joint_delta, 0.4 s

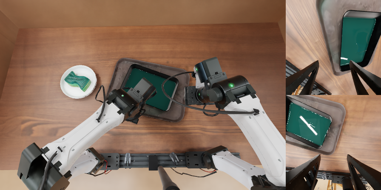R joints 18 75 67 -68 0 17, 248 -168 179, 23 7 -97, 3 -100 -7, 64. L joints -43 83 61 -56 -6 -109, 224 66 124, 21 -7 -98, 89 -39 22, 75. Camera 61 32 794, 31 1 -95, -2 -100 -1

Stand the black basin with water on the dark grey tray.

R500500500500500500501 L492463498473502487501
